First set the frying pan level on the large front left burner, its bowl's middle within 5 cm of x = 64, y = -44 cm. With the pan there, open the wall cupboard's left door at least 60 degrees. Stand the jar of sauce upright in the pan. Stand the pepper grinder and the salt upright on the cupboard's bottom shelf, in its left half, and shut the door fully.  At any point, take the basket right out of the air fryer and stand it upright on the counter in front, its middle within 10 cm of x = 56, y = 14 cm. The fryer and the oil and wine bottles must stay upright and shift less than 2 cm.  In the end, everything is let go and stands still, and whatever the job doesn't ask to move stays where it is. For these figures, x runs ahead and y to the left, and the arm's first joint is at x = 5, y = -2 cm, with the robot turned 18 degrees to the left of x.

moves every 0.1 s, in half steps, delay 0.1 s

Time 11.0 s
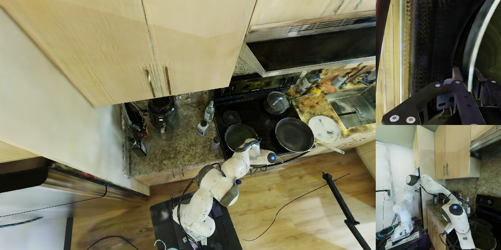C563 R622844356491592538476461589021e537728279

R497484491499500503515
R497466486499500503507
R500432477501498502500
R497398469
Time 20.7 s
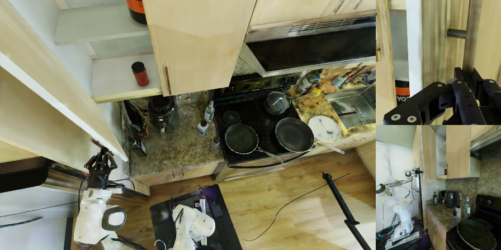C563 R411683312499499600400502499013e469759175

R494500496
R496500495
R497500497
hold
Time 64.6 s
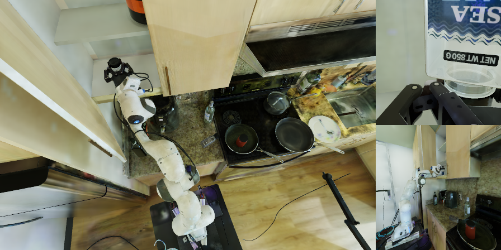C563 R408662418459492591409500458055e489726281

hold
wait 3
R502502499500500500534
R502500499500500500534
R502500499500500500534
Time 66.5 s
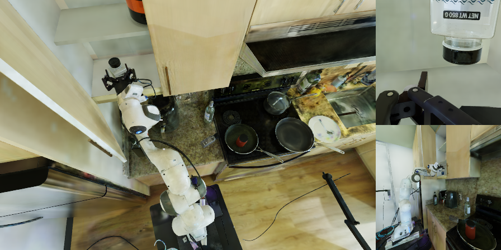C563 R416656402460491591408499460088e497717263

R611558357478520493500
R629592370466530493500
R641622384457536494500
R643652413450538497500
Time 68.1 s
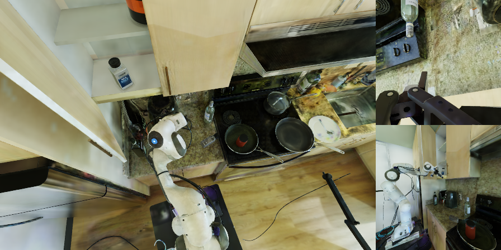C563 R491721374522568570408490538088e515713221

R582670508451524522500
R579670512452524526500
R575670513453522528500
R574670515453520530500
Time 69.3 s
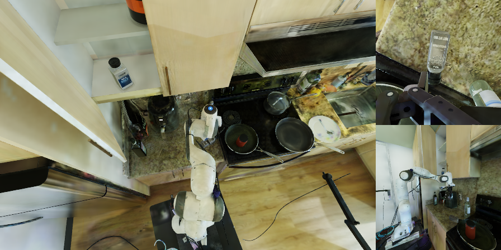C563 R532793379497600506437494577088e513714257

R561654546463514537500
R552636543467510533500
R545618541473508531500
R531590538480504527500
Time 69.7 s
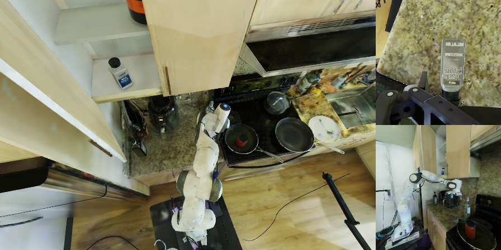C563 R543814382481598489446499584088e515722278

R518566532485502523500
R503538526492498518500
R492518520497496514500
R485506516500496513500
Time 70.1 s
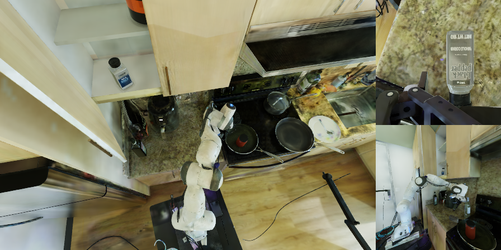C563 R548824385475595481449503586088e518731290

R483502511502496512500
R484504508502496512500
R485506506502496512500
R489508504501498508500
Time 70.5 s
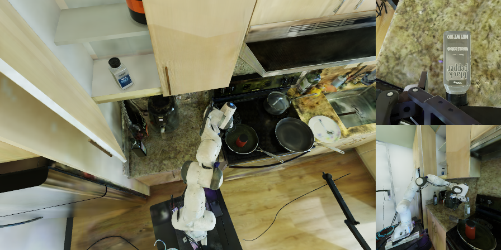C563 R547824386473594481448502586088e518732291

R495508504500498506500
R497506503
hold
hold
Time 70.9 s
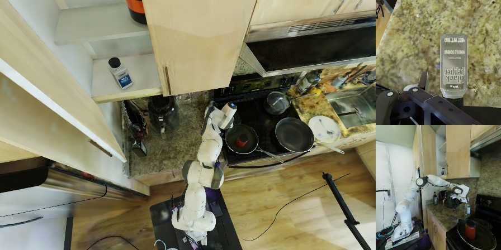C563 R546825386470593481448500585088e520733292

hold
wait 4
R499514498
R499528498
R499552498
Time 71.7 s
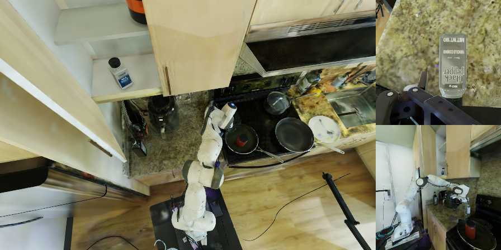C563 R546825387470593481447500585088e520733293

R500572500
R501588502
R501596502
R501592502
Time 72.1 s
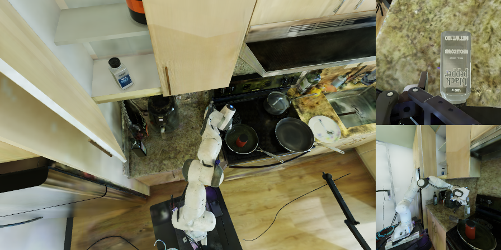C563 R546834387470593480447501585088e520736295

R501586502
R500574500
R500566500
R500562500
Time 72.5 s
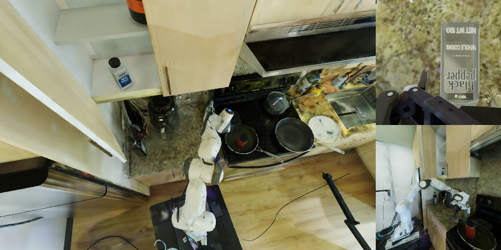C563 R546847387469593479447502585088e521739298

R500560500
R500560500
R500560500
R500556500
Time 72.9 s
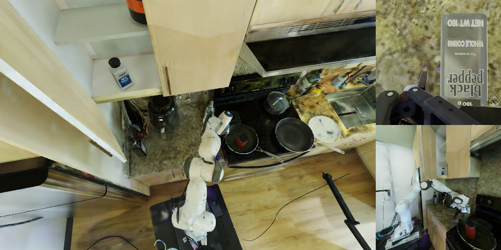C563 R546855387469593479447501585088e521742300

R502552499
R503536501
R503522501
R501510502
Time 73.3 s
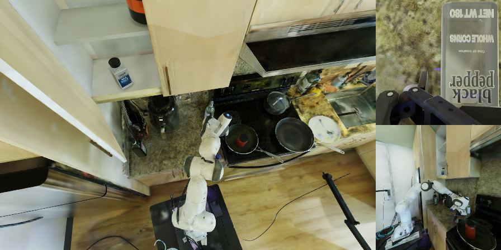C563 R546862386469593479447502585088e522744302

R501504502
hold
hold
R499502496
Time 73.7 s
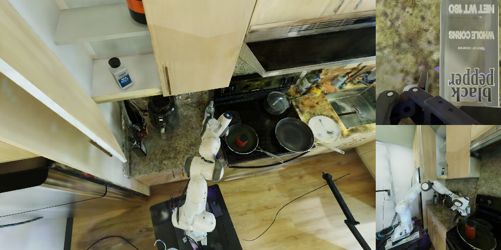C563 R546862387470593481447501585088e522745302

R498498494
R498496494
R498492494
R497492497
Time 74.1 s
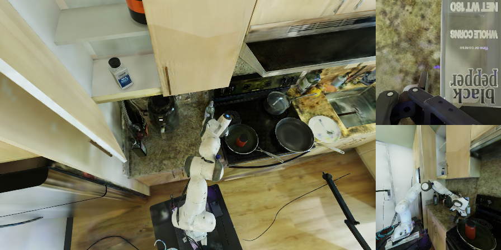C563 R546863387470593481447500585088e522744302

R499494498
hold
hold
hold
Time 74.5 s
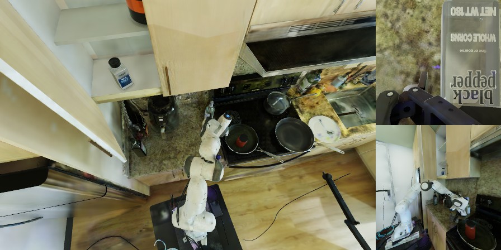C563 R546862387470593482448500585088e522743302

hold
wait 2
R501502502499498498460
R501502502499498498460
R501502502499498498460
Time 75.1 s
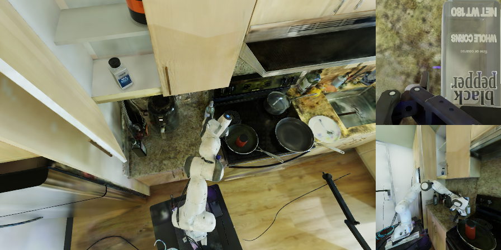C563 R546862387469593482447500585081e522743301

R503502501499498498460
R503502501499498498460
R503502501499500498460
R503502501499500498460
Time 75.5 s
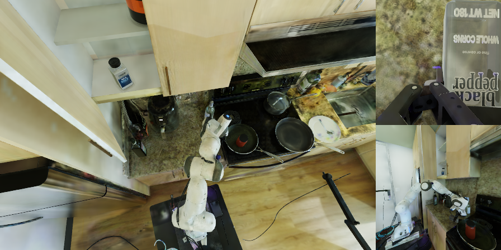C563 R546862387469593482447500585055e522743301

R503502501499500498460
R503502501499500498460
hold
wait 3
R503482501
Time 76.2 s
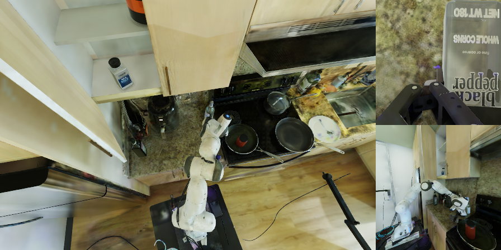C563 R546862387470594481447500585055e522743301

R502462499
R500432500
R496404500
R492374495502500499490
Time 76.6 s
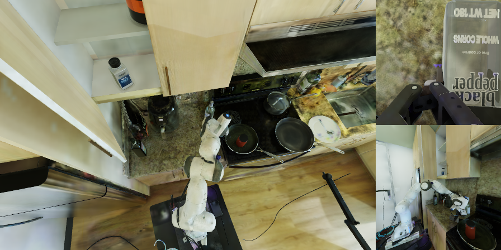C563 R546860387471594481446500584055e522742300

R488356490503498497490
R476342481510496492490
R461334474513492489490
R441330460520486484490
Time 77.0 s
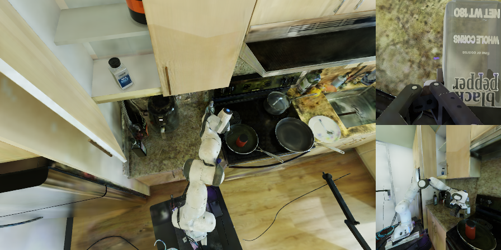C563 R547841389476596485443498582055e520735294

R424326449524482478490
R417326443531480474490
R416326439535478472490
R416328435535478474490
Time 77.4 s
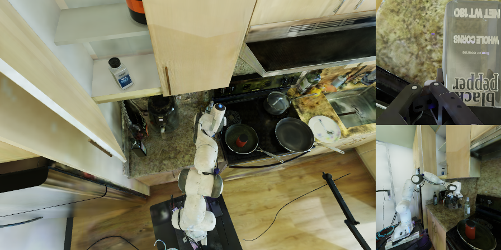C563 R539816388490599496434497575055e515722277

R421332435535478474490
R425334436537476474490
R427338440537476474490
R424342443538476475490
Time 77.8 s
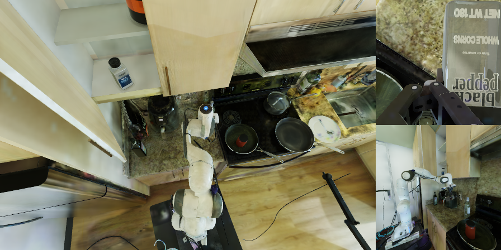C563 R528789383505599514423495564055e512713255

R423344447536476476490
R423346452537476478490
R422346456537476480490
R422348461536476482490
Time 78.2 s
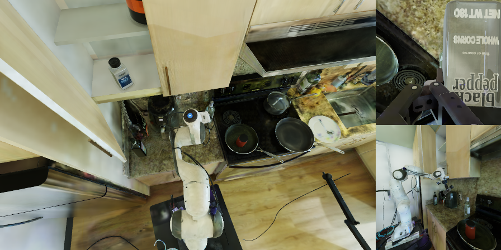C563 R516763379516593535414495551055e510711236

R420350463537476484490
R417352466535474485490
R417352471536474487490
R414350474536472487490
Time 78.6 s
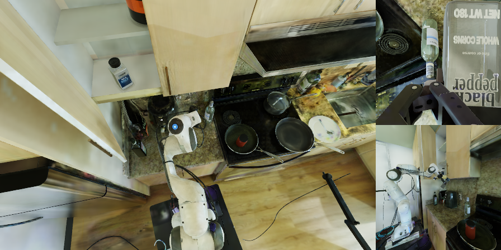C563 R503739375518582554408495538055e510712224

R412346481534470488490
R409346484533468490490
R409346489533468490490
R407346491533468492490
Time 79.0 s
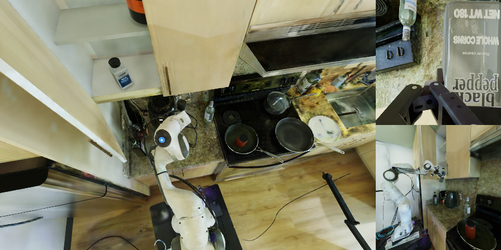C563 R488715372513568572403494524055e511713217

R406348494533468492490
R404352499531468491490
R402354506531468491490
R400368524529468492490
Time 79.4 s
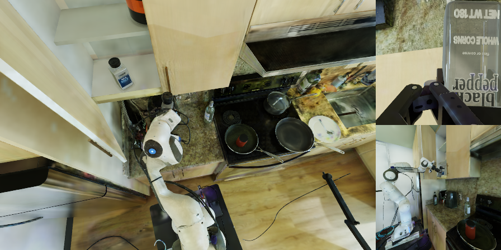C563 R474692370503553585400495507055e512714217

R397380544527470492490
R401410573521474494490
R402432593518476496490
R413462611511482496490
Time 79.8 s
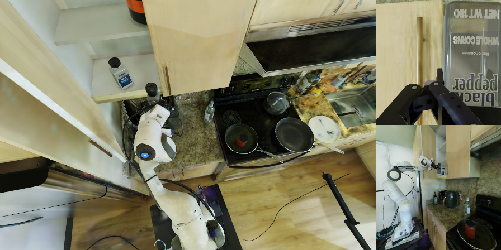C563 R459676373492540591400498492055e511712224

R423482620508484497490
R433496618506488498490
R440500616504490499490
R451500605504492499490
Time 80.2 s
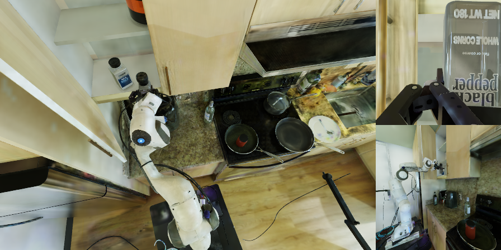C563 R448675388486537592401499486055e506711238

R457498599504494499490
R466496587502494499490
R472496581
R478496574
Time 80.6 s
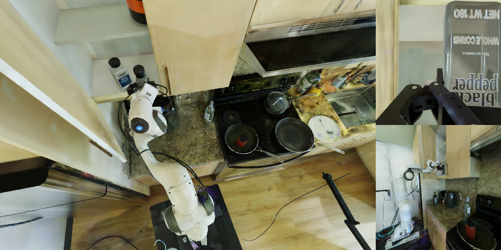C563 R443678401484536592401499483055e502712250

R481498569
R483498564
R486498561
R487502558
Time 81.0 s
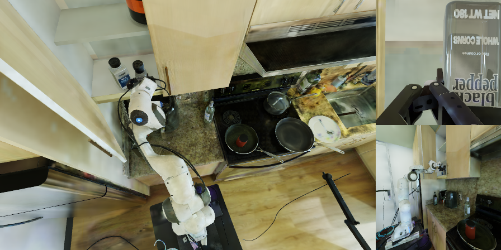C563 R440679410484536592401499483055e500714259

R490504555
R492508541
R495510532
R499508520
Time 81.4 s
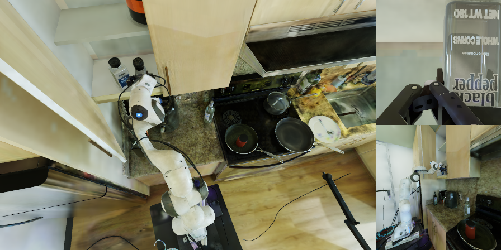C563 R439681416483536592402498483055e498716265

R500504513
R503504509
R505508509
R505508507
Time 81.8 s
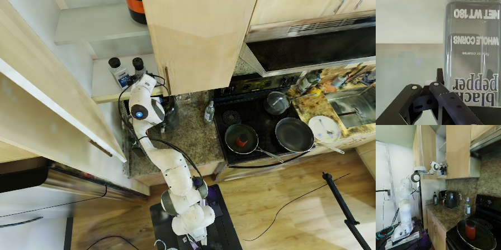C563 R438682417483536592402498482055e497717266

R505508507
R507508506
R507508506
R507508506
R507508506
R507508506
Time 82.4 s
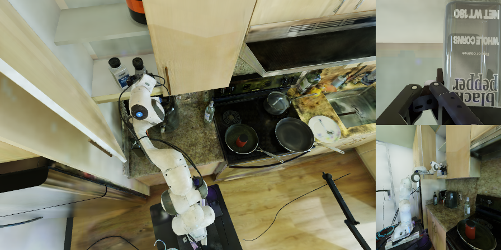C563 R438682418483535592402499482055e497717266

R504508505
R503508503
R500508500
R500508500
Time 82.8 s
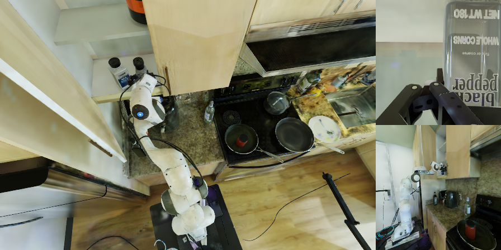C563 R439682418483535592402499482055e498717266

R498508501
R500508500
R500508500497500499529
R500506500497500499529
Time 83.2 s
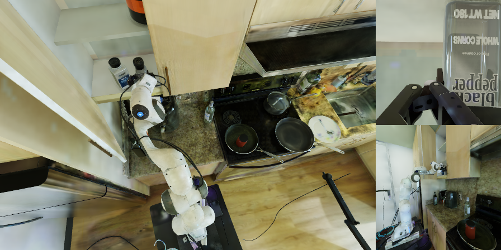C563 R439682418483535592402500482055e498717266

R500506500498500501529
R499498498500500500521
R501486480503500501513
R503482467
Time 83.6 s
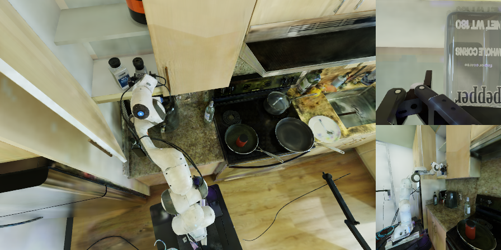C563 R439685419483536592402500482081e498717266

R508482446
R514484429
R518486410
R523486400
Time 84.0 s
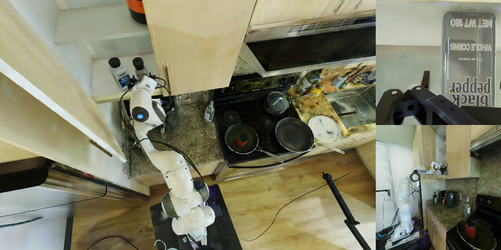C563 R439683414483536592402500481083e499715261

R532486384506502504500
R540486372508500505500
R553484355514500508500
R564484342518500508500
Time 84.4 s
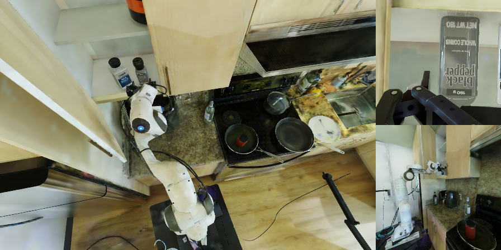C563 R441680400482533592402502480083e503712247

R574484326521500509500
R582484317523498511500
R585486309523498511500
R584488305524498513500
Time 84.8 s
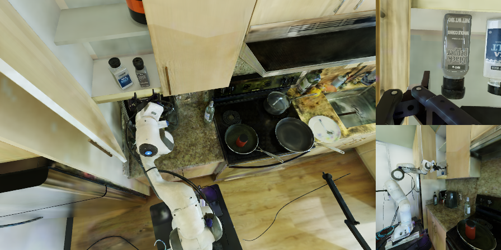C563 R449675378479523595402502478083e511712225

R574492302523498511500
R565496301521496511500
R550504300521496511500
R540508302519496512500
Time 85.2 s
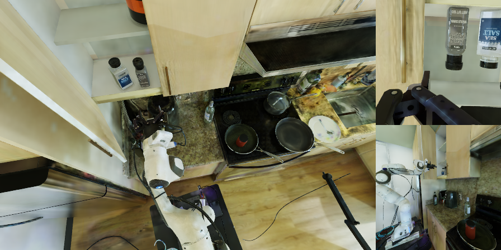C563 R458671351478512597403503478083e519721201

R524516304517498511500
R509524305512498510500
R493534307508502510500
R483538310505504509500
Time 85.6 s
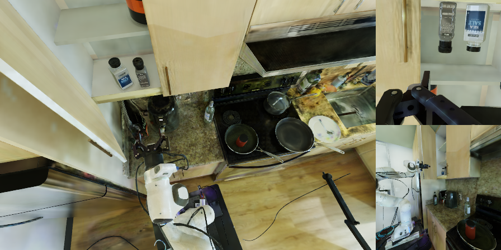C563 R459672324476503597403503476083e528736182

R459538325505506509500
R441536339505508509500
R406530377503510509500
R380520410503512509500
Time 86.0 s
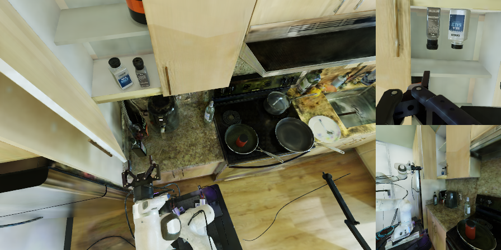C563 R450678297478501598403503478083e531750171

R359506454502514510500
R348488488502516510500
R355474511502514510500
R363466521500512511500
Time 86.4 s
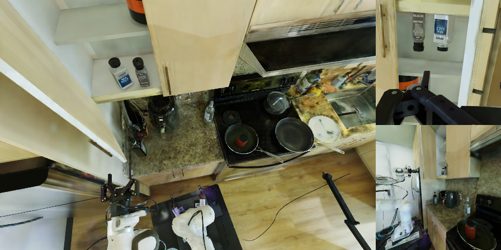C563 R428685288484500599401505484083e522751168

R392460518500508511500
R416458510500506511500
R451456501500502511500
R476458494502502510500
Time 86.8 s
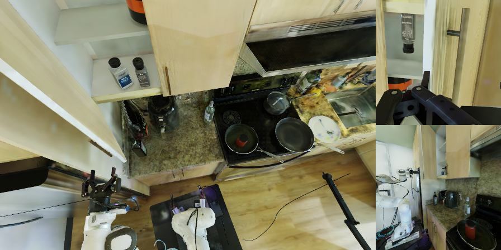C563 R412686291488500599401504488083e508745171

R493460492502500510500
R498462490502500512500
R499466492503500509500
R499466492503500509500
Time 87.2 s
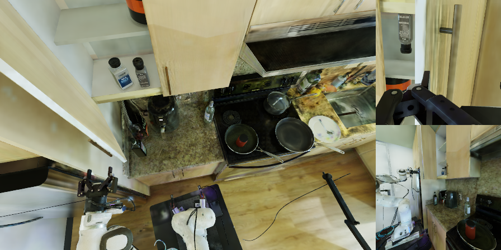C563 R410684291488501599401503488083e506743173

R500472494503500508500
R501482497
R502490499
hold
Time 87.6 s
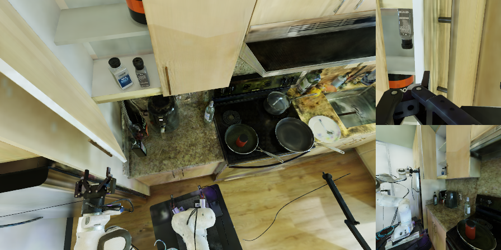C563 R409681290489499599401500489083e506742174

hold
R501504497
R501504497
R501504497
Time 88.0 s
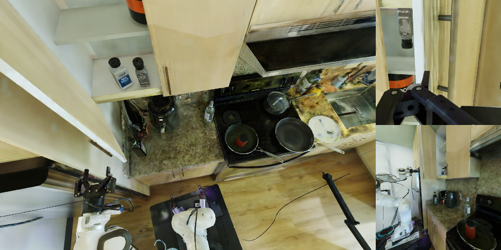C563 R409680290489499599401500489083e506741174

R502504499
R503504501
R503504501
R503504501
R503504501
hold
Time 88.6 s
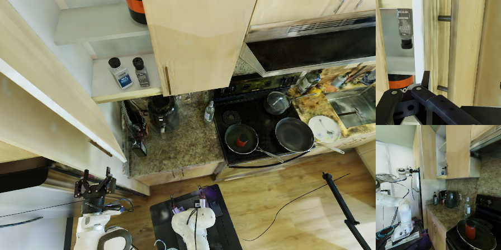C563 R410680290489499599401500489083e507741174

hold
hold
hold
hold
R499498513500500500467
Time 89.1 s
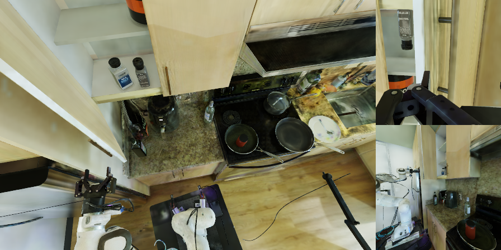C563 R410681290489500599401500489083e507741174

R495498527500500500467
R490498548500500500470
R482496568501500502479
R482494583503498501488
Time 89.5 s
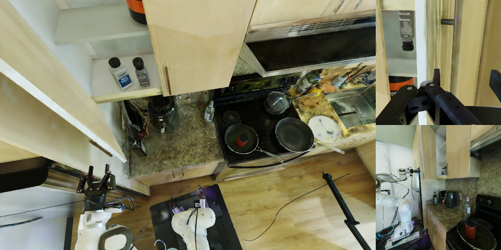C563 R410682293489500599401500489058e506740175

R484492595
R510490597
R535490596
R563490590
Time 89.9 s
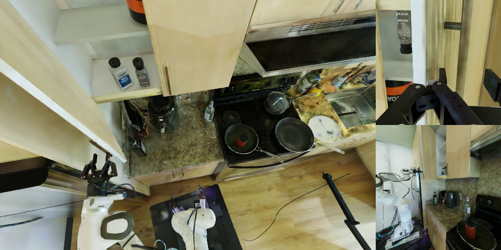C563 R410682306489500599401501489050e503736179

R584492589501498502500
R595496595
R596500599500494500500
R590502605500494500500
